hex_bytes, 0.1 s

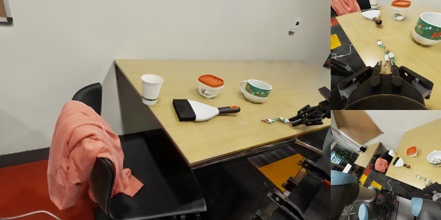R 639 397 723, -68 71 16, 23 0 97, 26. Camera 421, 8 51 86, 99 -16 0

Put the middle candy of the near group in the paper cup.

800800800800800800C92
